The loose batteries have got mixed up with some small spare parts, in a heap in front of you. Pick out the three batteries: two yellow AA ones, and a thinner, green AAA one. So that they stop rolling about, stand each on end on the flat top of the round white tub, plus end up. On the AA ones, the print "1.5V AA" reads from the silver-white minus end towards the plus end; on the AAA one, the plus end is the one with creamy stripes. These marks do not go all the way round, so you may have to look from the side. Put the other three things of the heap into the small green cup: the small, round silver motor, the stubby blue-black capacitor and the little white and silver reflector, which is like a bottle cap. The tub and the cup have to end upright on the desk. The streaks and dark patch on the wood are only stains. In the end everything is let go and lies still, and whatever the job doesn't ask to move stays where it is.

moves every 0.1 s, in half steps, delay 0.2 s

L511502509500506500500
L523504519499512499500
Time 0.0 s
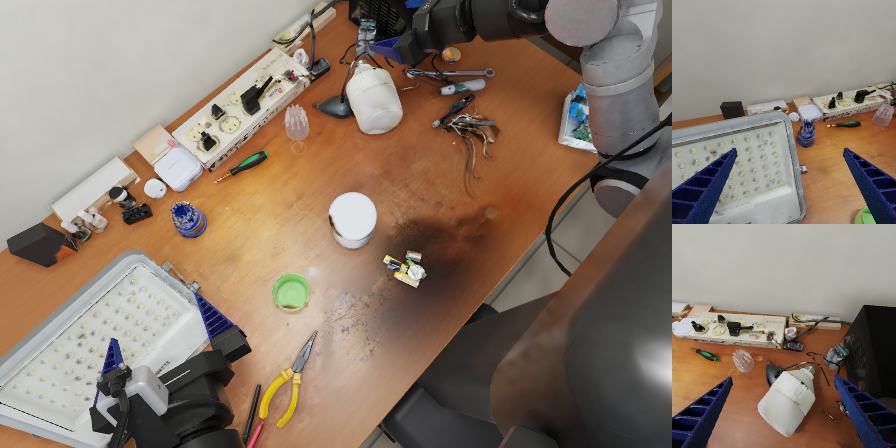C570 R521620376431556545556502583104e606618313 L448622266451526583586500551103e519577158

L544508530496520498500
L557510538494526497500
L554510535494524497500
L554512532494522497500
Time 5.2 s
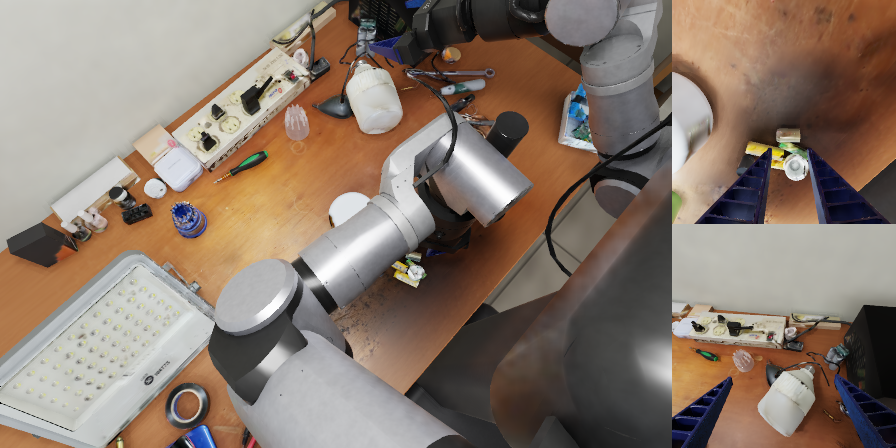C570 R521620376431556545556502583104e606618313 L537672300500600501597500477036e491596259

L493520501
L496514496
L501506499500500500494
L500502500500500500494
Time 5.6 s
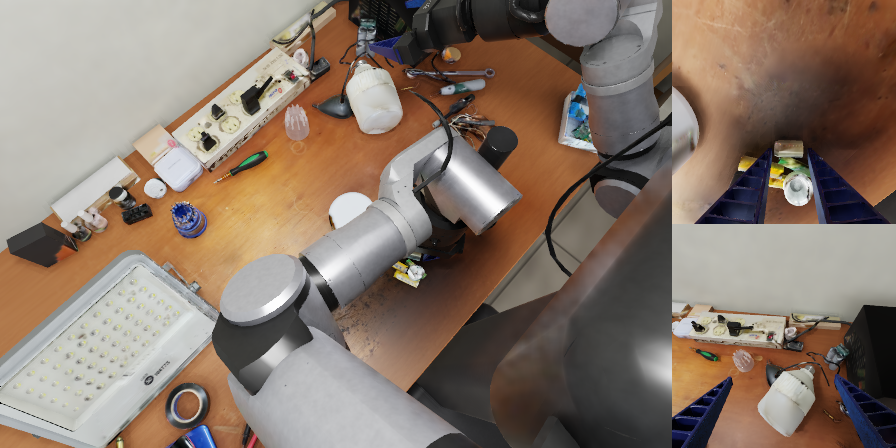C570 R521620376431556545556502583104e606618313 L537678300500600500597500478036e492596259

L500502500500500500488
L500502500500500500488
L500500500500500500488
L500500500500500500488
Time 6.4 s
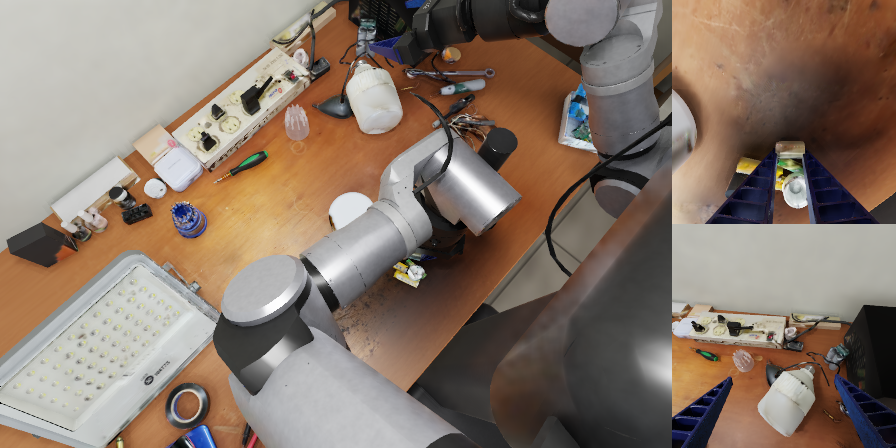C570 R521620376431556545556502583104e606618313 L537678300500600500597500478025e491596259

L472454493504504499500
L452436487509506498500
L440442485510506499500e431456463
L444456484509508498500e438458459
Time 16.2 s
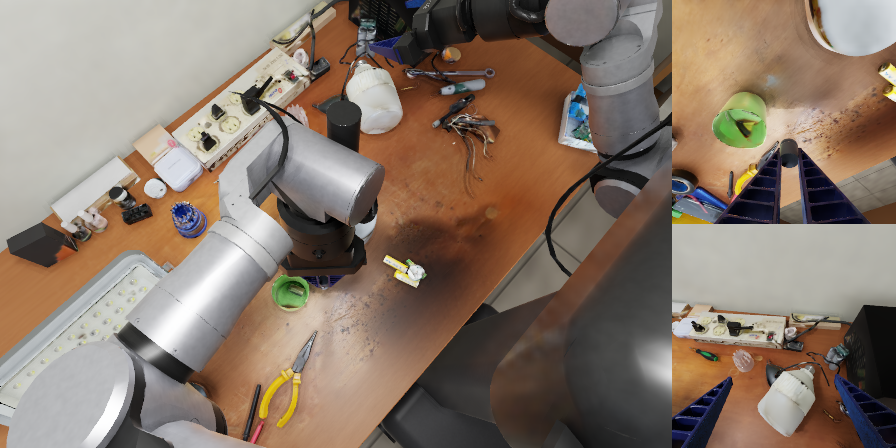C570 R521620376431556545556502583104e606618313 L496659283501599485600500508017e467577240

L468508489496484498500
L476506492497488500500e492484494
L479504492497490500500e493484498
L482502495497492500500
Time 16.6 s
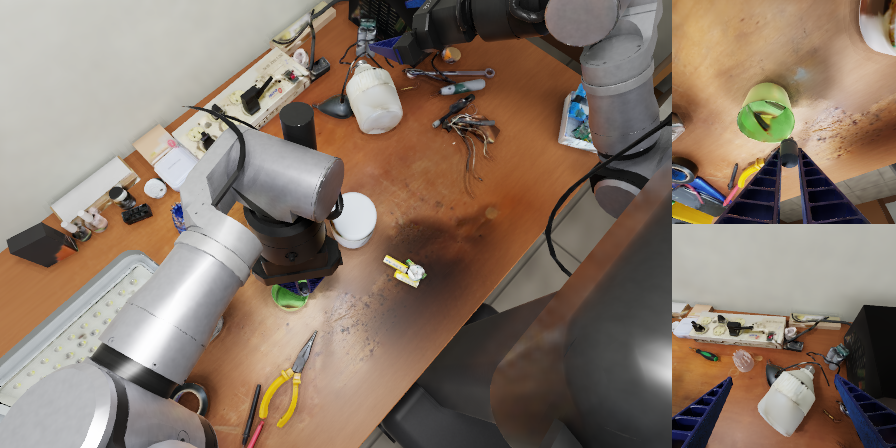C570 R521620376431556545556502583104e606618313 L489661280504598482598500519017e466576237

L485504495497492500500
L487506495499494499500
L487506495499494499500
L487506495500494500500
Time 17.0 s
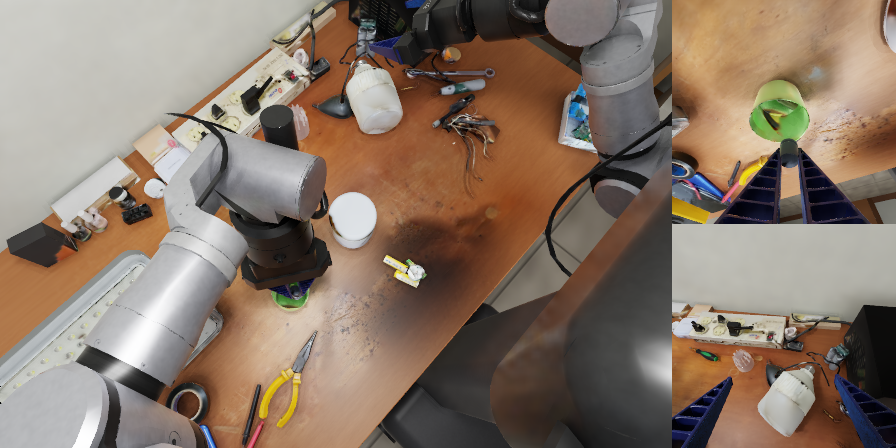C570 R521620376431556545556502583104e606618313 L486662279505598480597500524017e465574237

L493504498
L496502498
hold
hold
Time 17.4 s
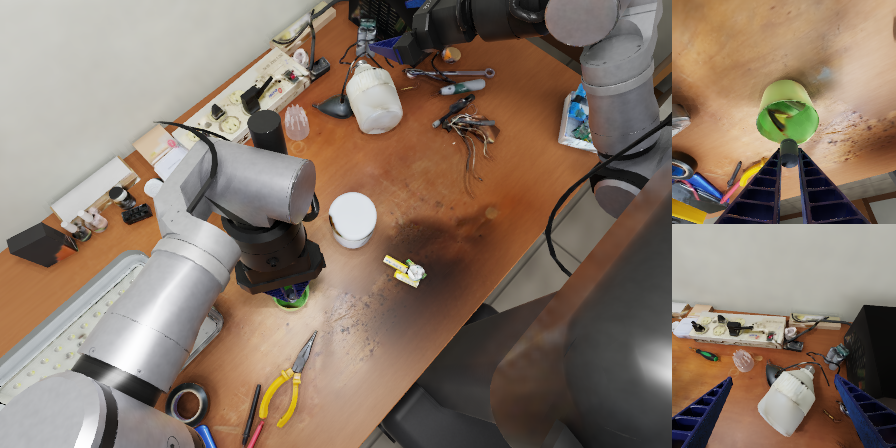C570 R521620376431556545556502583104e606618313 L484663278506598480596500527017e465575236

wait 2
L499516501
L500532500
L503540497
L503538497
L503528497
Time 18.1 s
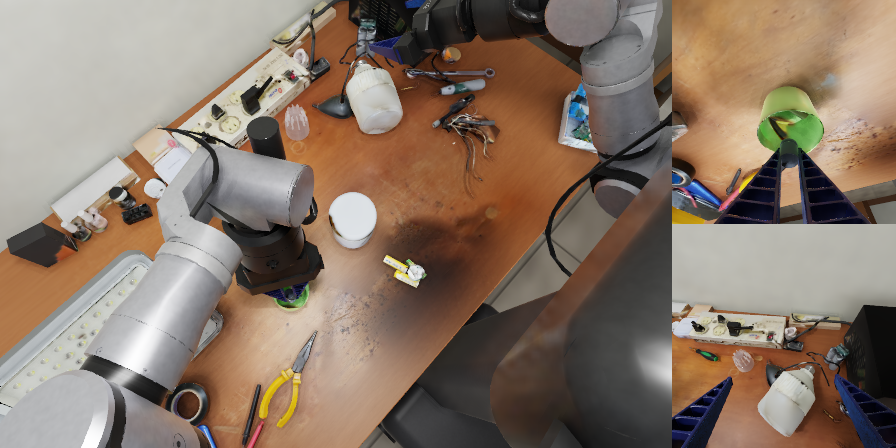C570 R521620376431556545556502583104e606618313 L484667279506598481596500527017e466576236

L504518499
L503508500497500500514
L503504500497500500506
hold
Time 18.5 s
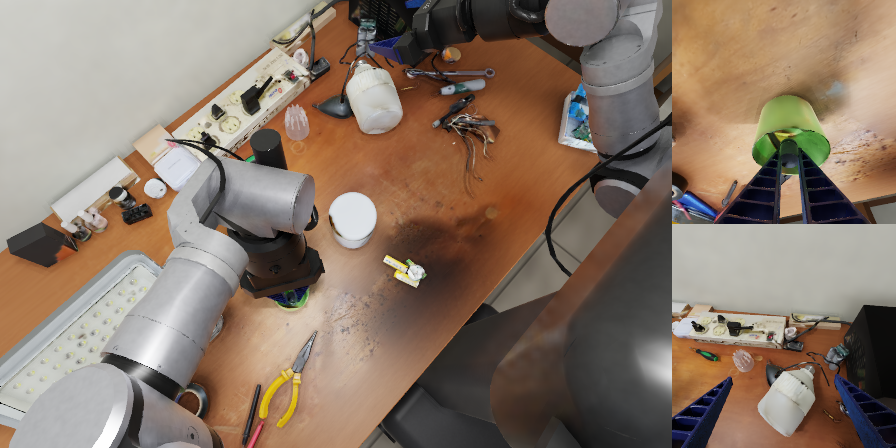C570 R521620376431556545556502583104e606618313 L484671279506598481596500527018e467579236

hold
hold
hold
hold
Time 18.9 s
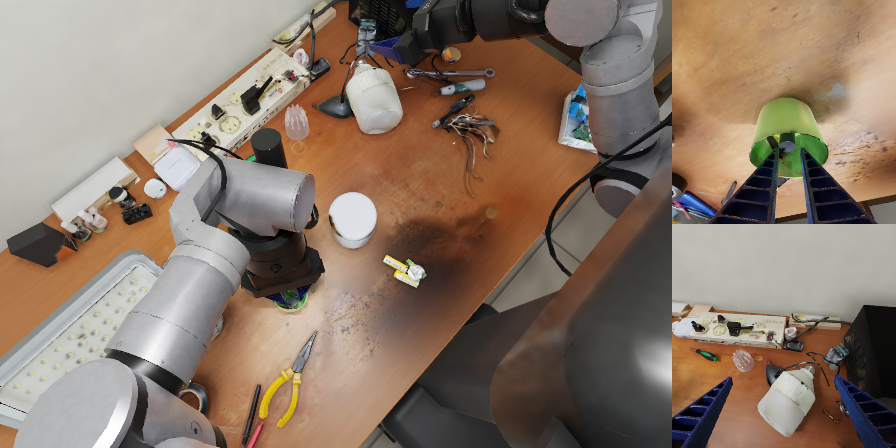C570 R521620376431556545556502583104e606618313 L484672279506598480596500528023e467579237

L501488499
L500478500
L508462506503494500500
L521452511504488502500
L542458521504480502500
L558472528506474500500
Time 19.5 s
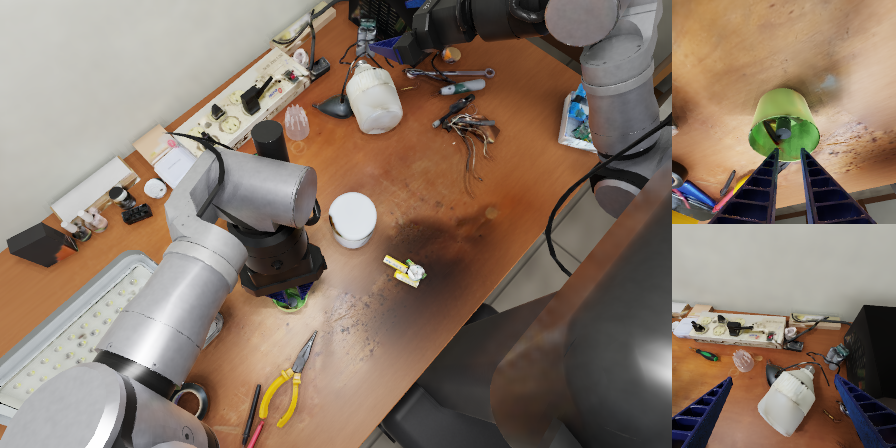C570 R521620376431556545556502583104e606618313 L485666279506598480595500531023e466577237

L546484520506482500500
L547492519504480502500
L558496525506472503500
L557498523506478500500
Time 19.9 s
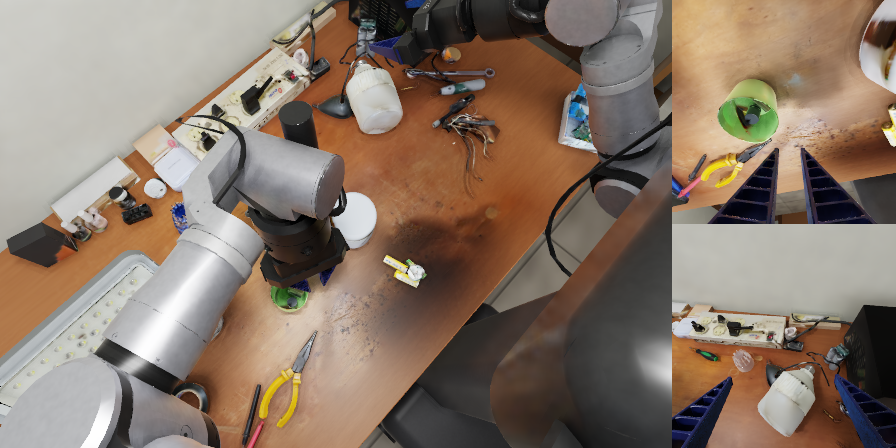C570 R521620376431556545556502583104e606618313 L495661283508598484589500546023e467577238

L554502523504478502500
L561506528506472503500
L556506522504478502500
L553514519503476503500
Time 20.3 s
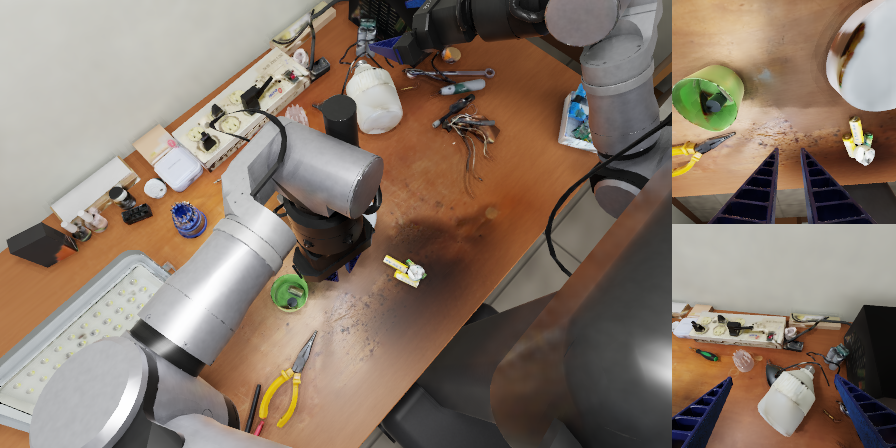C570 R521620376431556545556502583104e606618313 L506661288508599489578500563023e469580242

L556520522503472503500
L553518516503478500500
L540520514503482503500
L532522514503484503500
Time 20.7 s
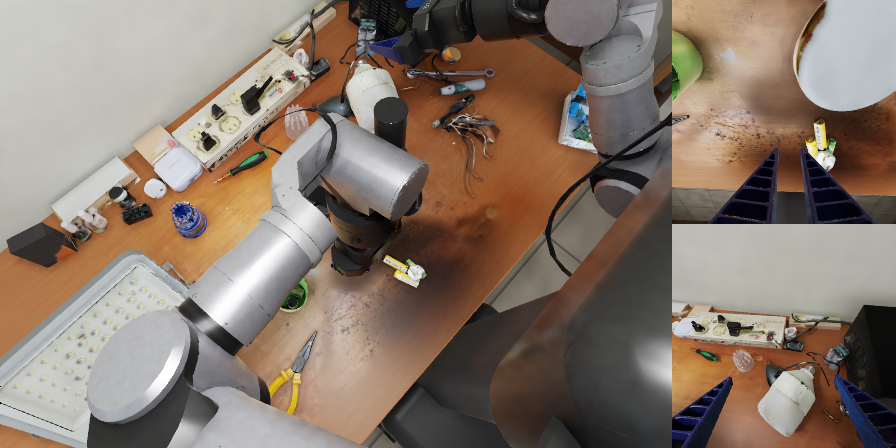C570 R521620376431556545556502583104e606618313 L517664293508599493564500576023e474585247

L528520510501486501500
L520516506501488501500
L518514505500490500500
L513510505500492500500
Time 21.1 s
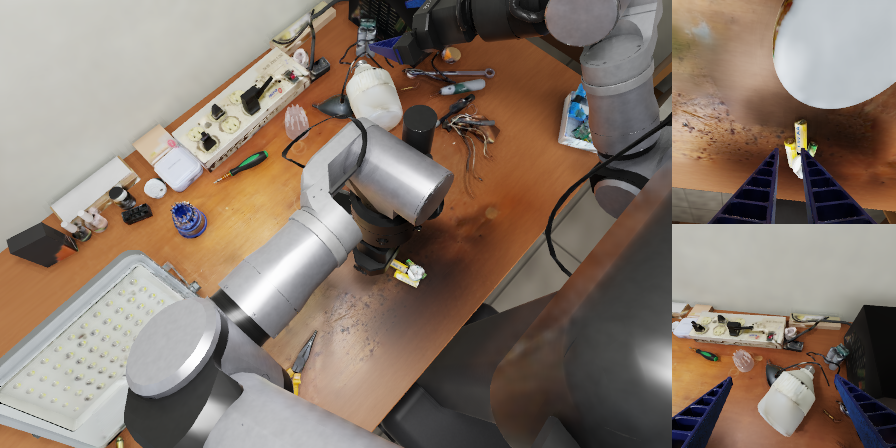C570 R521620376431556545556502583104e606618313 L523668296507600495555500583023e478589249

L508510503
L508512503501496501500
L508512503501494501500
L508512503
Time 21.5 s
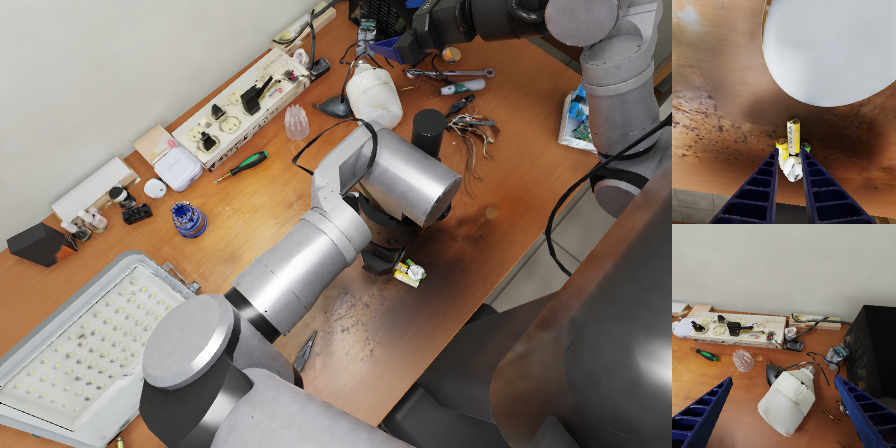C570 R521620376431556545556502583104e606618313 L526670296506600496551500586023e480591250

L507510502500496500500
L504506502
hold
hold
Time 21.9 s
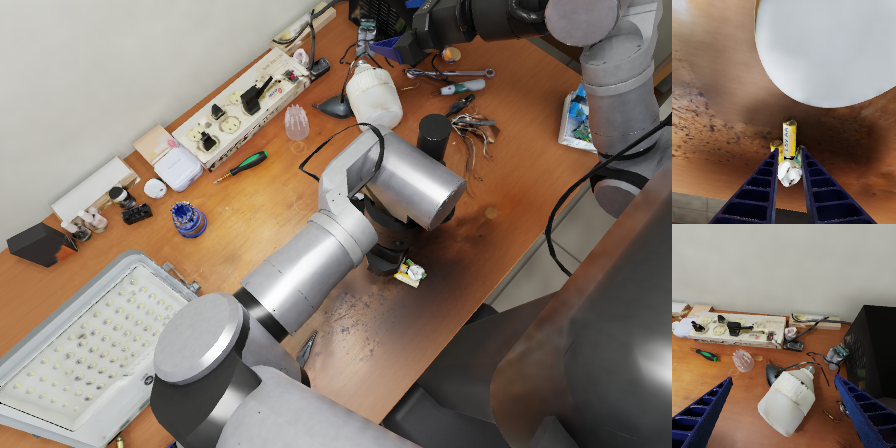C570 R521620376431556545556502583104e606618313 L527672297506600496549500587023e481592250

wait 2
L501512499500502500500
L501522499500504500500
L503528497
L501528499
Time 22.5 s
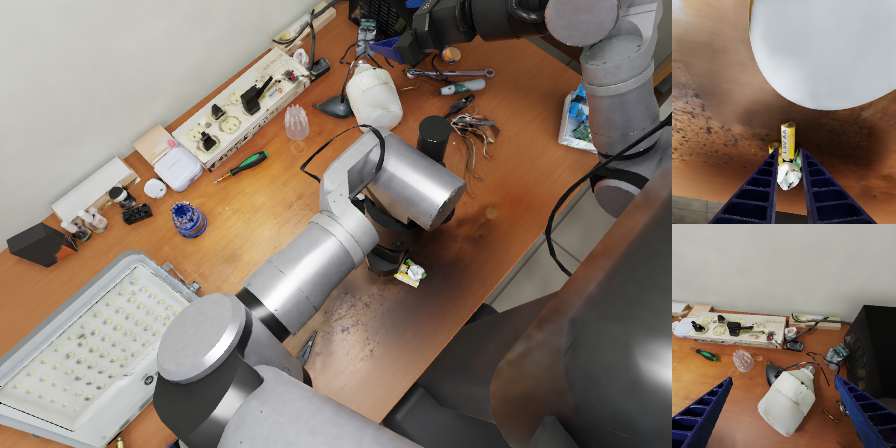C570 R521620376431556545556502583104e606618313 L527674297506600497550500587023e482593250

L500520497
L500510497
L501504499500500500494
L500502500500500500494
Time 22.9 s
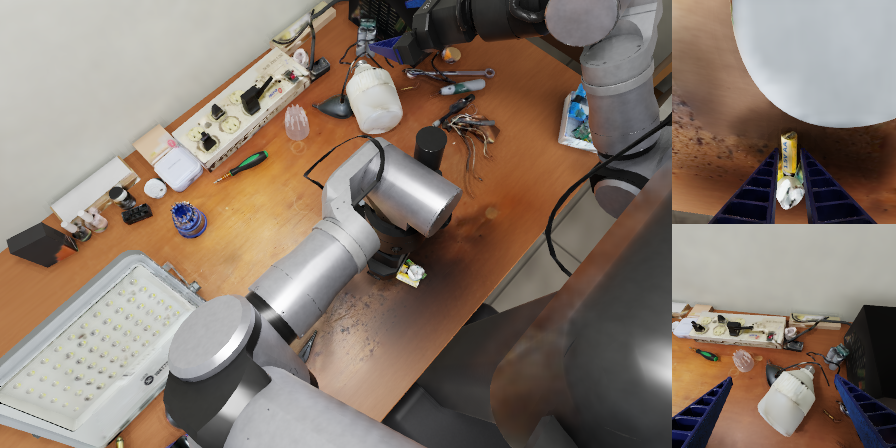C570 R521620376431556545556502583104e606618313 L528678297506600496550500587023e483594250

L500500500500500500489
L500500500500500500490
L500500500500500500492
L500500500500500500492
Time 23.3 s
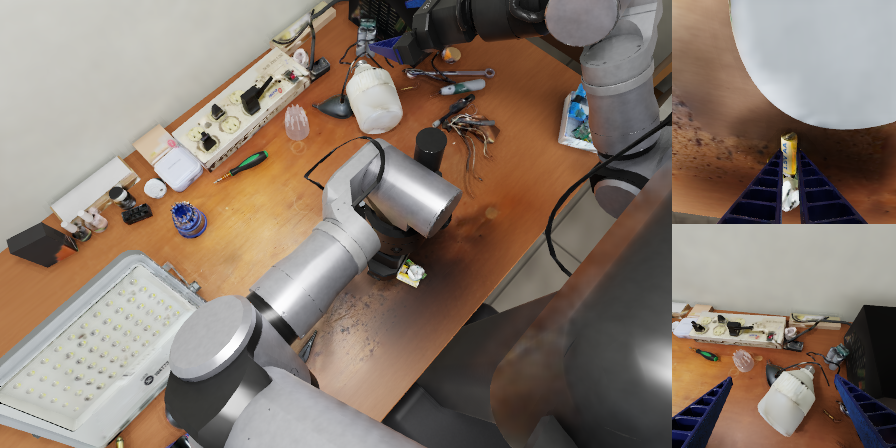C570 R521620376431556545556502583104e606618313 L528679297506600496550500587014e483595250

L500500500500500500495
L500500500500500500495
L500490500500502500504
L499482501
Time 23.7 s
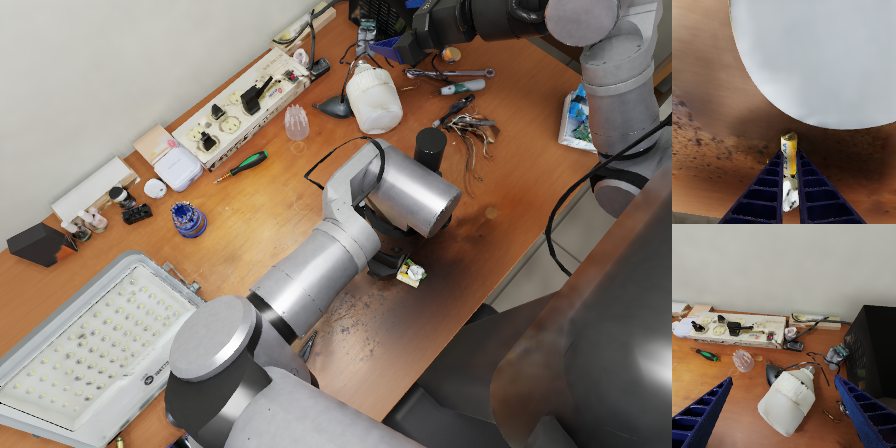C570 R521620376431556545556502583104e606618313 L528679297506600496550500587013e483594250

L493468504501514501500
L487460504503522503500
L484458506504532504500
L481462506505538506500
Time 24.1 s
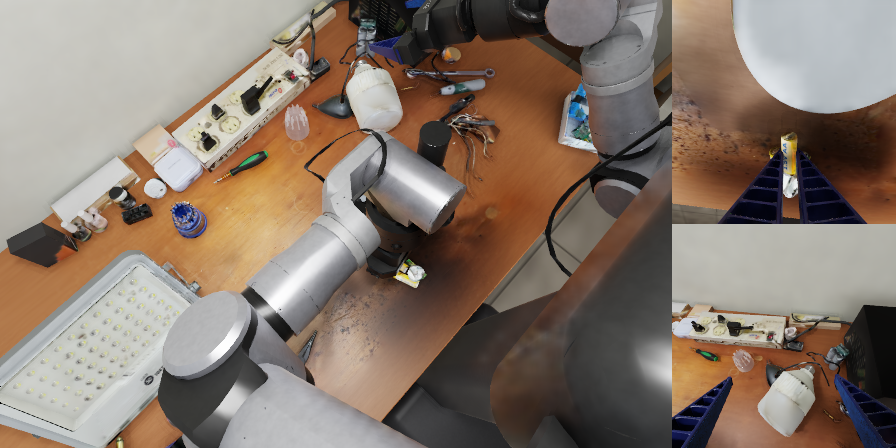C570 R521620376431556545556502583104e606618313 L528675297506600496554500584013e482593251

L479464506507538507500
L477464505508538509500
L477462508511536509500
L476462509514536509500
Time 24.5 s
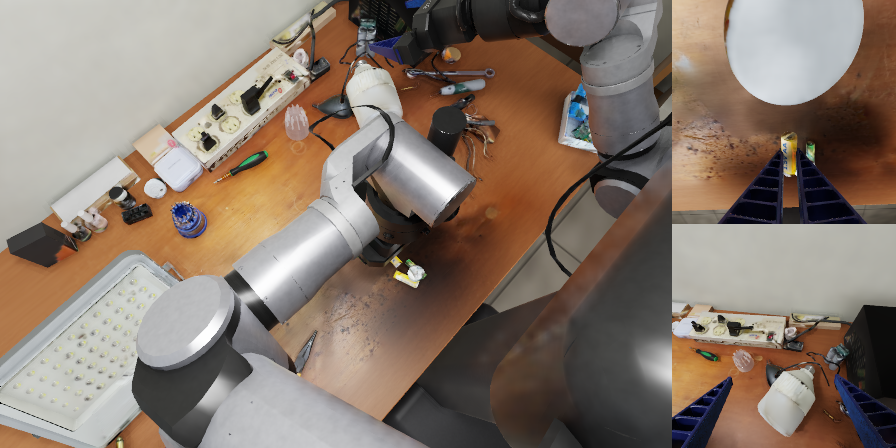C570 R521620376431556545556502583104e606618313 L524667298500600500576500565013e479587253

L474464510517536509500
L477464510519534509500
L477464510522532509500
L475464512525532509500
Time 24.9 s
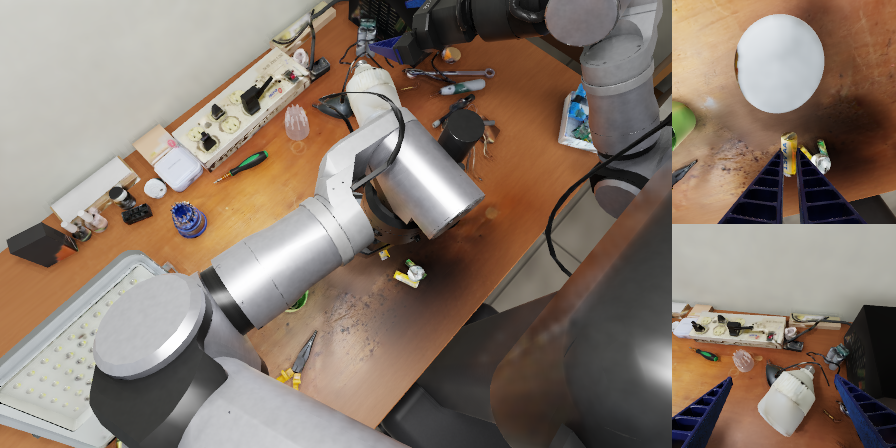C570 R521620376431556545556502583104e606618313 L519659300495599511590500543013e474581251

L475464512528528510500
L477466513529526508500
L477470513530524505500
L477474513531522504500
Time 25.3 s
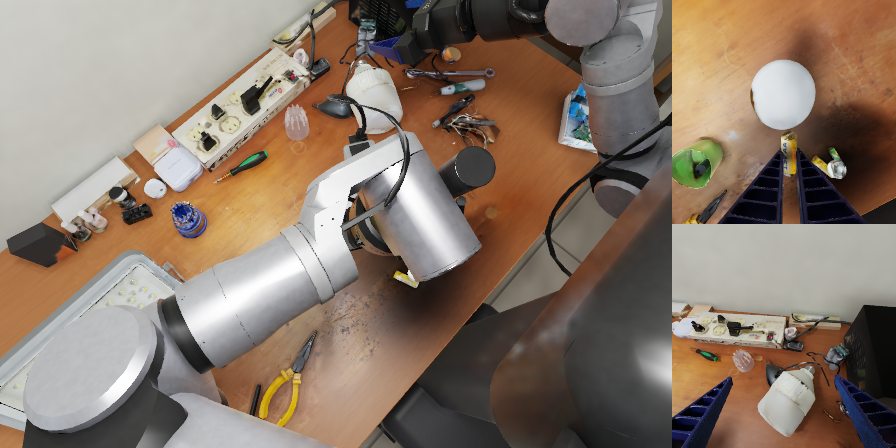C570 R521620376431556545556502583104e606618313 L513652304493595532598500522013e468575244

L475478515532520503500
L477482516534518501500
L475488517535516500500
L478496518535514500500
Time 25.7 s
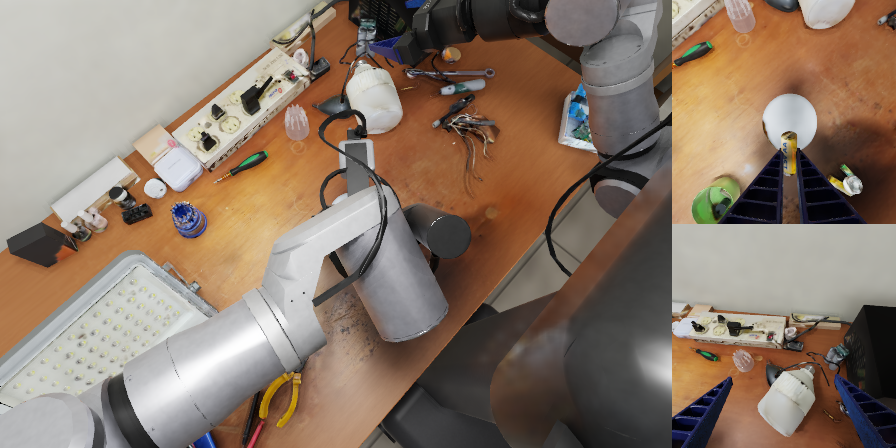C570 R521620376431556545556502583104e606618313 L508646308497583555600500506013e464572229

L481506520535512500500
L484514521534510499500
L487522518535508497500
L489526518537506496500e551570428
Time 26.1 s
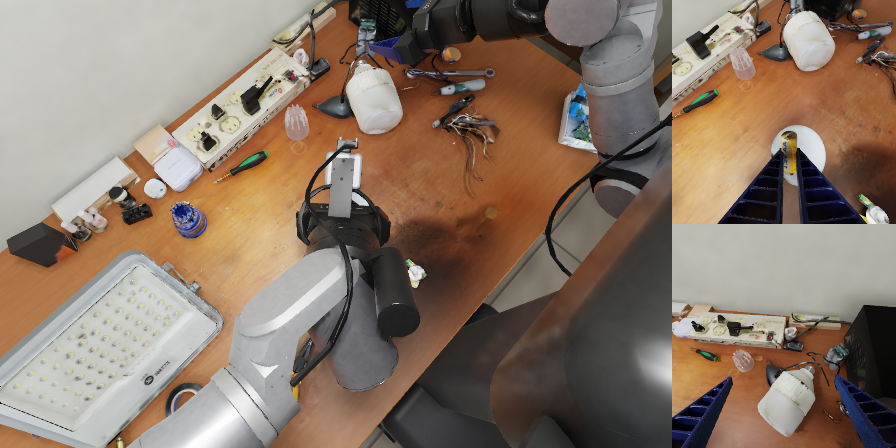C570 R521620376431556545556502583104e606618313 L505644314504565576600500494013e465575213

L497532514536504494500
L498532513536502494500
L500534508536502494500
L496532504534500493500
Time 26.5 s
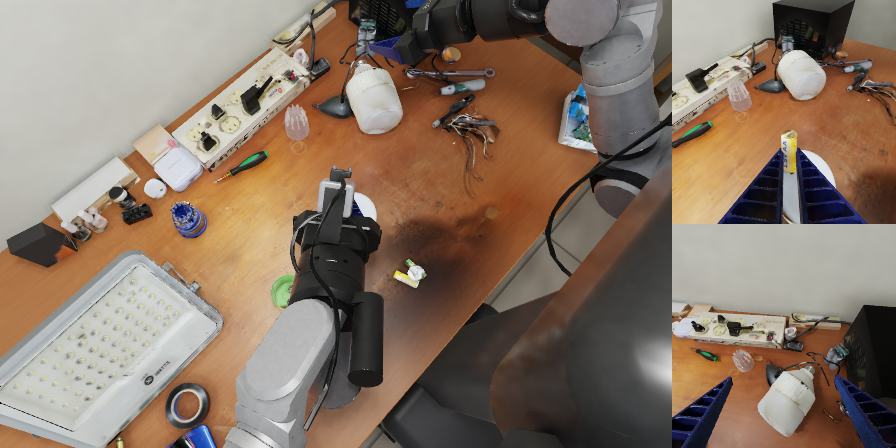C570 R521620376431556545556502583104e606618313 L505647319511540591599500487013e477589200

L487526498520494495500
L485524495513494496500
L497514503514500498500
L497520500513498496500
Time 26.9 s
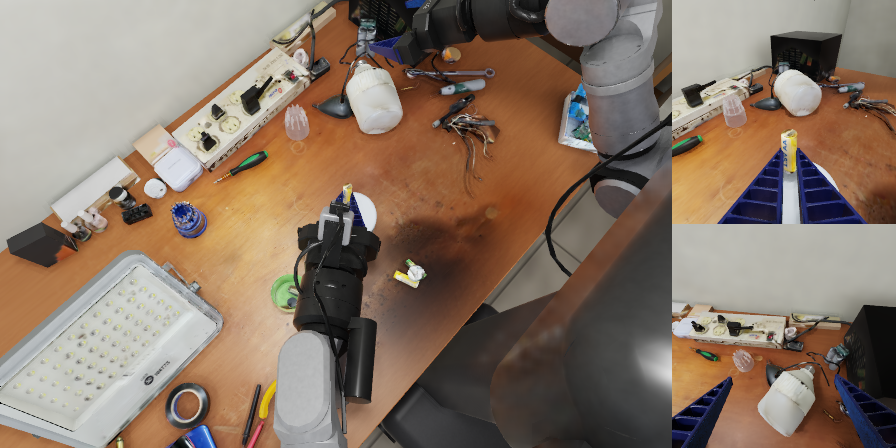C570 R521620376431556545556502583104e606618313 L507652321514519597599500486013e503608192

L496516501511498498500
L494512500506498497500
L494510500504498499500
L497512500
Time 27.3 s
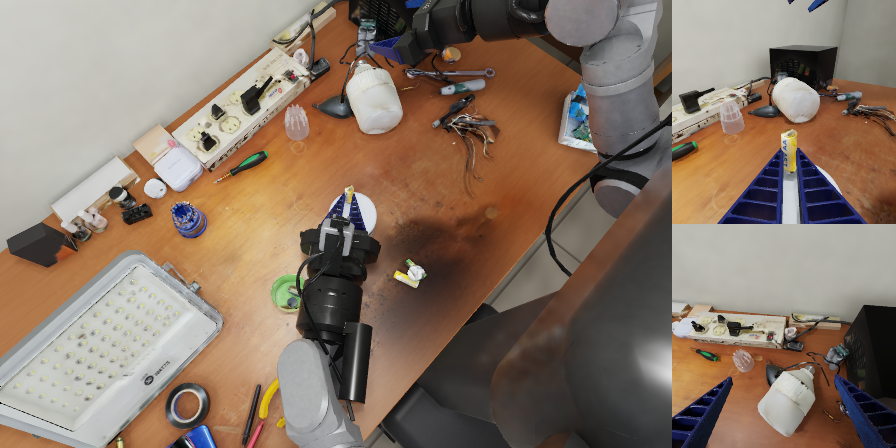C570 R521620376431556545556502583104e606618313 L507654321515510598599500485013e515614196

L500514500504498499500
L497506500
L497504500
L496500498
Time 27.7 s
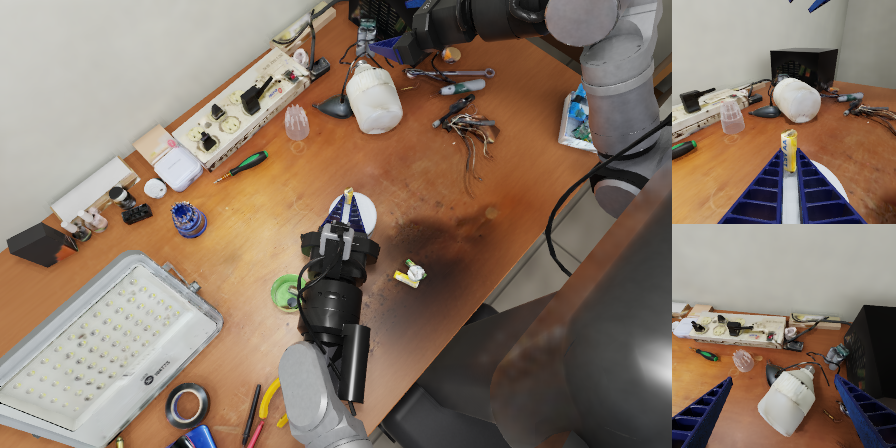C570 R521620376431556545556502583104e606618313 L507656321514507599599500486013e518615198

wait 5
L500508500
L501516501497500500500
L503514503
L503508503
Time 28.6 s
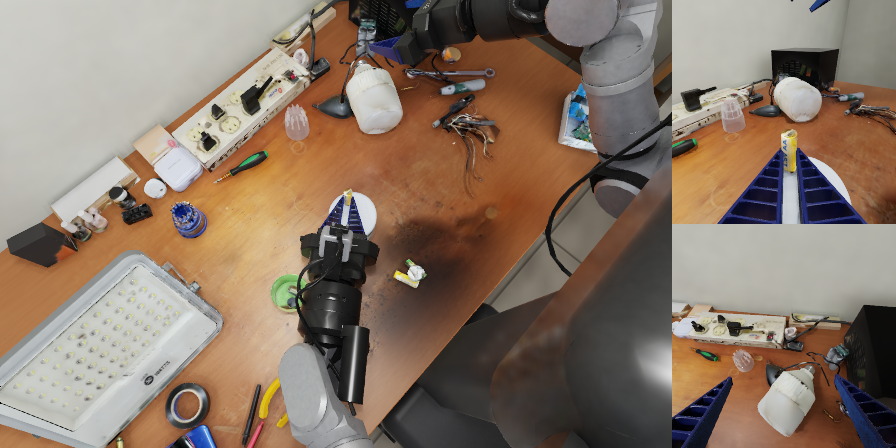C570 R521620376431556545556502583104e606618313 L507657321514507599599500486013e518615198

L503508500500502500514
L501508499499502501510
L500504500497500500505
hold
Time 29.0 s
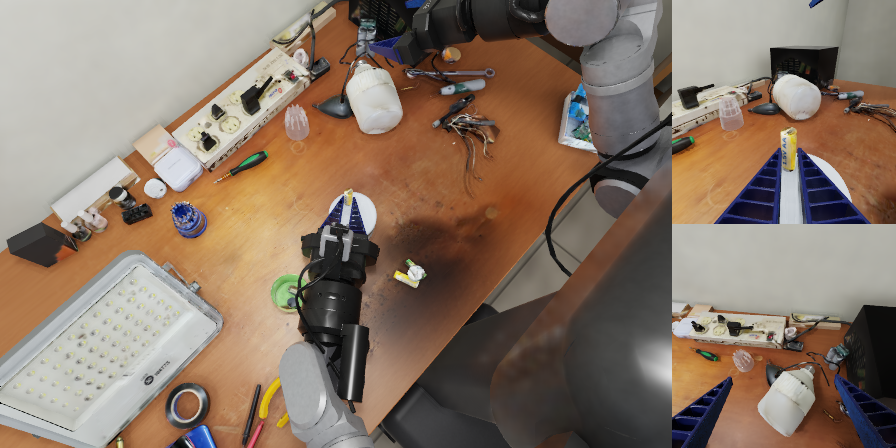C570 R521620376431556545556502583104e606618313 L507659321514507599599500486020e518616199

hold
hold
L499498490
L498494480
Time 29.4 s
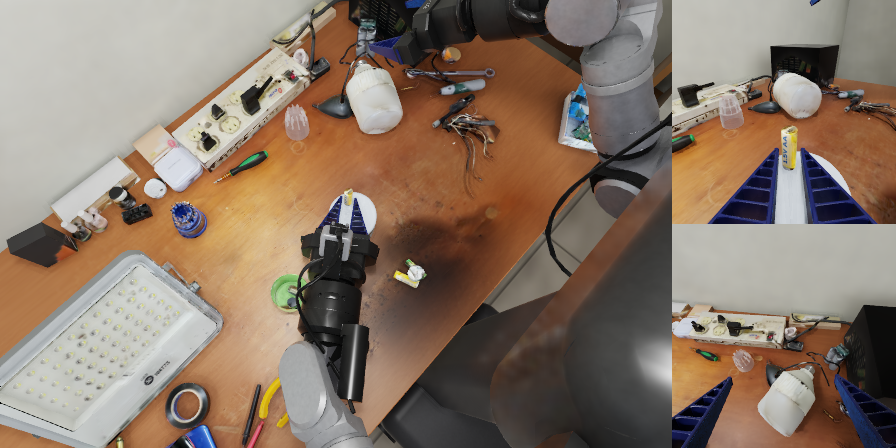C570 R521620376431556545556502583104e606618313 L507659321514508599599500486023e518615199

L500492467494500500500
L504488461487502501500
L518492464477506505500
L528496474470508506500
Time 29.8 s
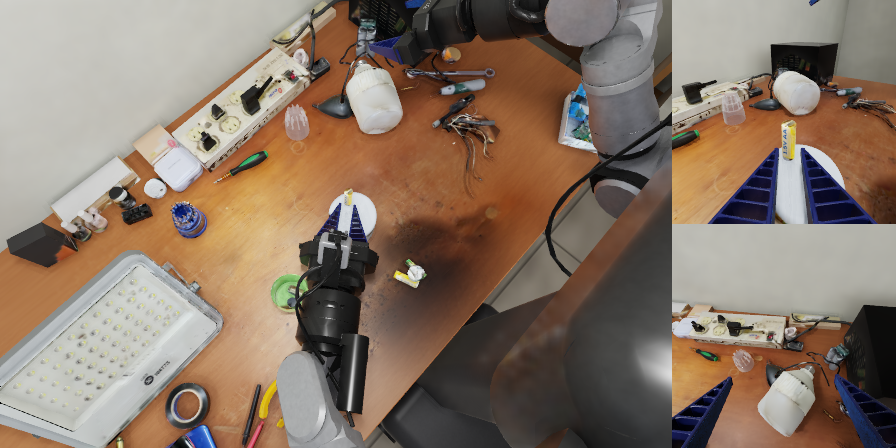C570 R521620376431556545556502583104e606618313 L507658317514512598599499486023e515612194

L536494480466512507500
L539494480464512508500
L540496479466514510514
L541502476463514510514
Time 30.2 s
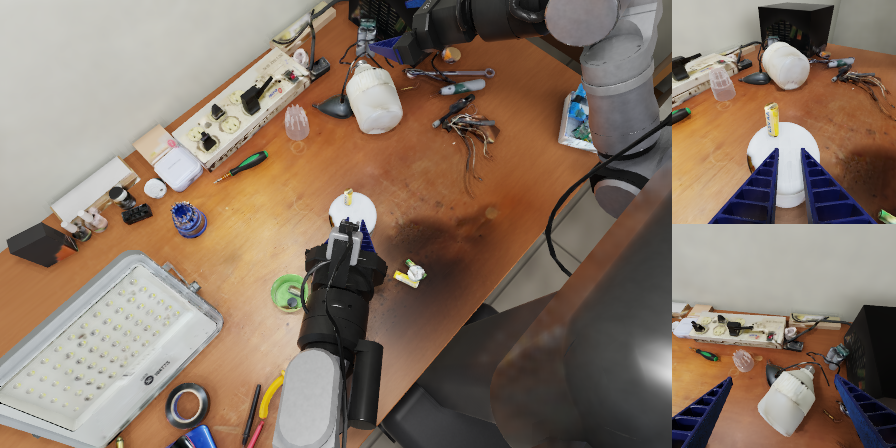C570 R521620376431556545556502583104e606618313 L511658311517535592598499482023e493599190

L536502477463514510509
L536500477463512510500
L532502479464510511500
L536502480464512511500
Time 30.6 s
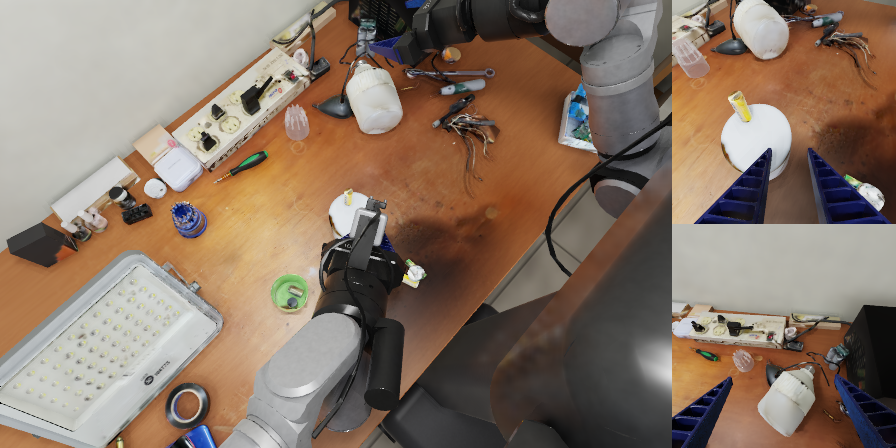C570 R521620376431556545556502583104e606618313 L517660306521560577597499474036e468581210

L533502480464512511500
L531502480466512513500e501478586
L529504479467510514500e511490583
L532504481466508513500
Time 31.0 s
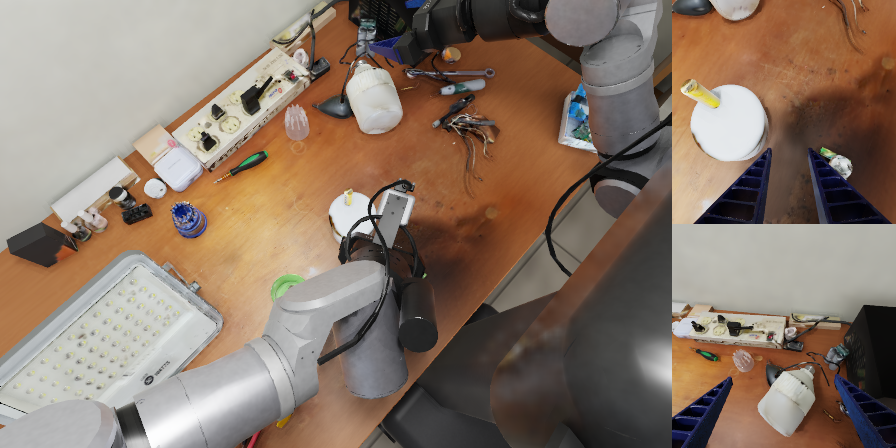C570 R521620376431556545556502583104e606618313 L524661301520580556595499467037e463571230

L530504483465510516500
L523508484467510517500
L522510485468510516500e542504578
L519510488471508516500e543512564
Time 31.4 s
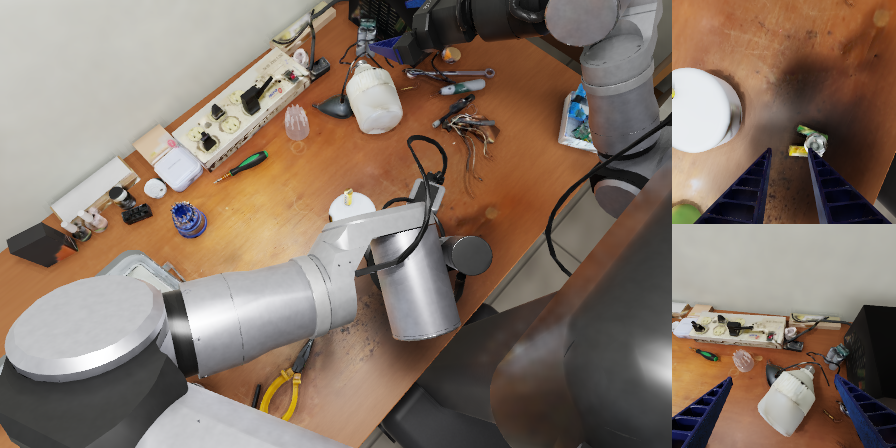C570 R521620376431556545556502583104e606618313 L530663296514594532592499461037e468569249

L514506495481504509500
L510506496486504508500
L506508492486502508500
L509508495487502507500
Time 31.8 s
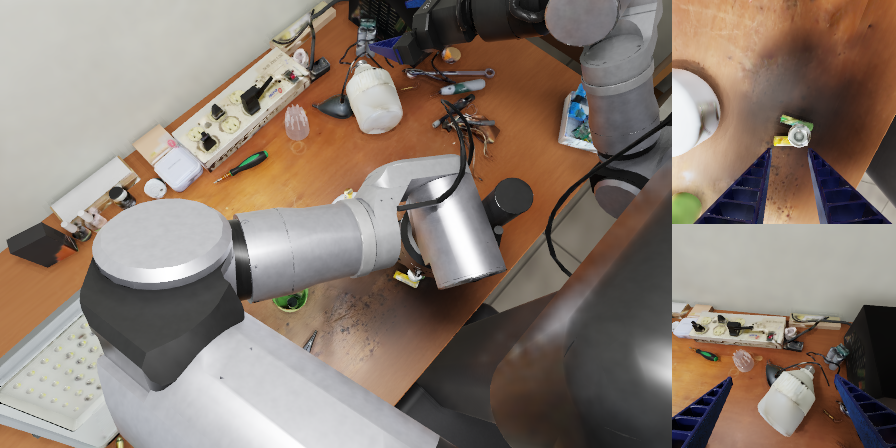C570 R521620376431556545556502583104e606618313 L534665293507599514590499456037e476570262

L506508495488502508500
L504506496491502505500
L504506496493502504500
L502510496493502504500
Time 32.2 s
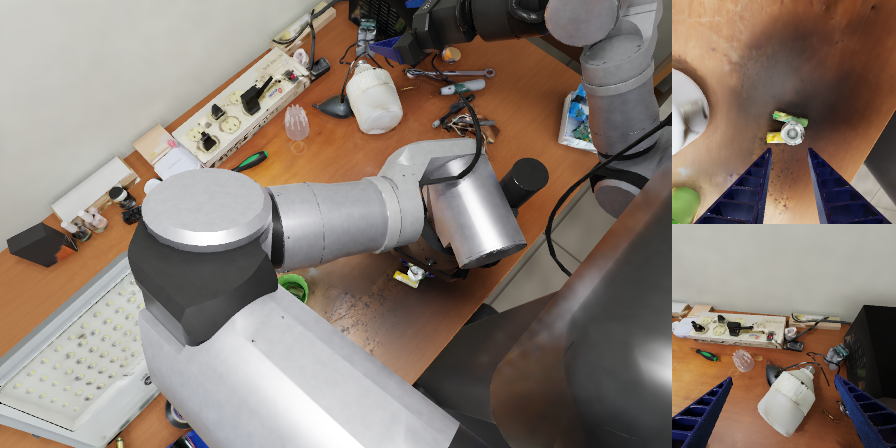C570 R521620376431556545556502583104e606618313 L536666292503600504589500454037e481570267

L503508497494502503500
L497504497
hold
hold
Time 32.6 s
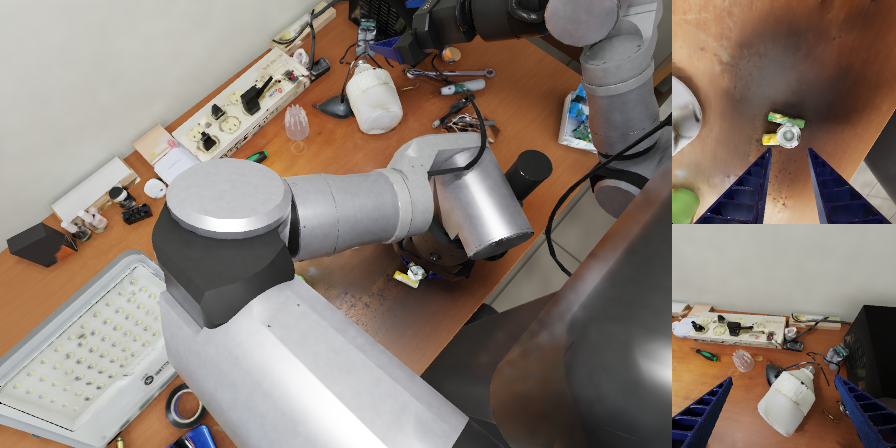C570 R521620376431556545556502583104e606618313 L537668292501600501588499453037e483571270

hold
hold
hold
hold
hold
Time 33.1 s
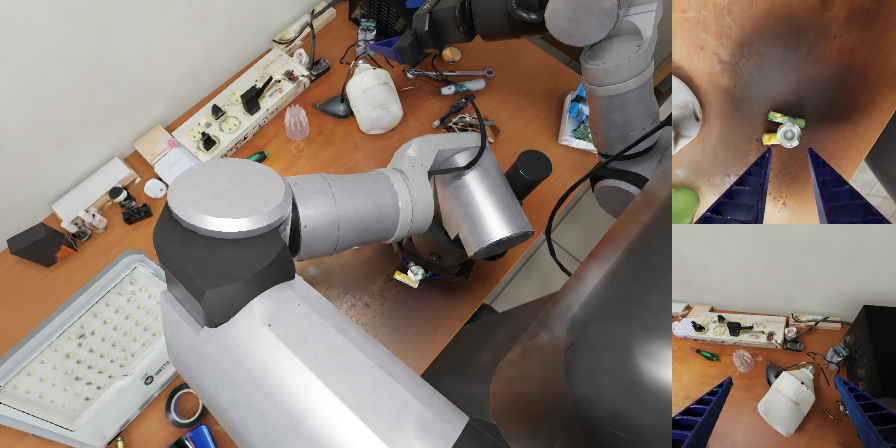C570 R521620376431556545556502583104e606618313 L537668291501600500588499453037e483571270

L501510499499506501500
L501520499500514500500
L501534501500510500500
L500544500
L501534501e506536486
L500520500e502532485
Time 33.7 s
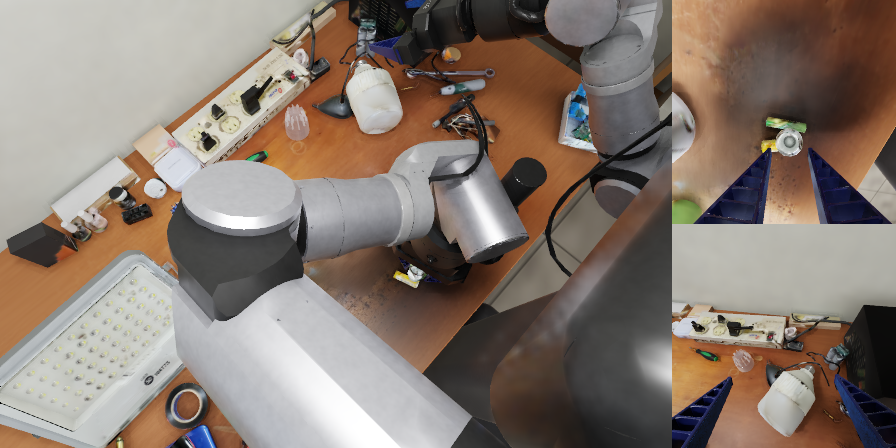C570 R521620376431556545556502583104e606618313 L537673291500600500585500448037e484573270

L503508500501498499494
L501502501501498499494
L501500501500500500488
L501500501500500500488
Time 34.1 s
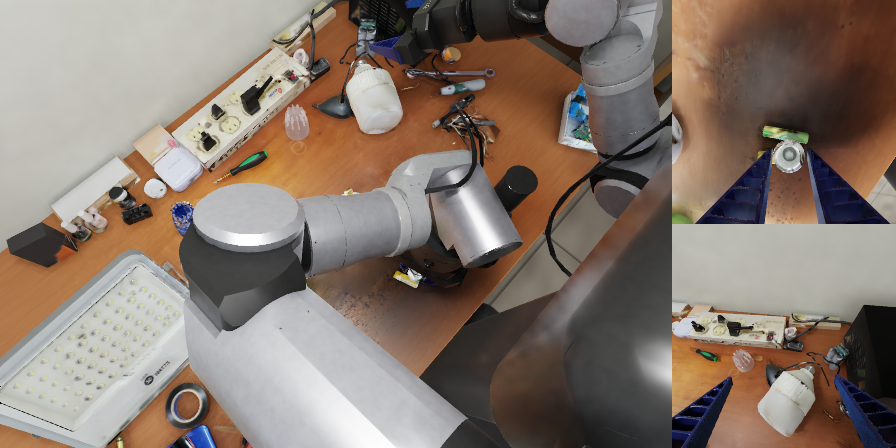C570 R521620376431556545556502583104e606618313 L537676291500600500585500448033e485578268

L501500501500500500488
L501500501500500500488
L501500501500500500494
L501500501500500500494
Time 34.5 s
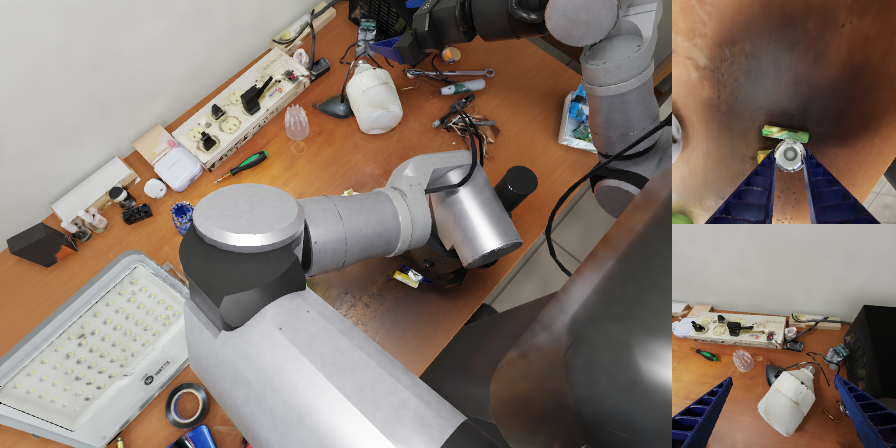C570 R521620376431556545556502583104e606618313 L537676291500600500585500448026e485578268

L497492500500500500494
L494482500500498500504
L469468496500494500500
L449460492500490500500
